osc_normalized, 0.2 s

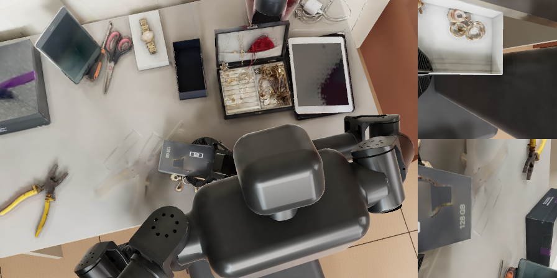R 238 138 40, 48 75 -46, 87 -46 16, 88. L 13 211 -15, -5 -61 -79, -100 7 1, 2. Camera -98 178 1497, 25 -8 -97, -29 -96 0

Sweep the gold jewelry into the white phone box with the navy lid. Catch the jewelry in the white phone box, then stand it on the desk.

[-0.066, 0.045, -0.002, 0.011, 0.006, 0.063, -0.72, 0.000, 0.000, 0.000, 0.000, 0.000, 0.000, 1.00]
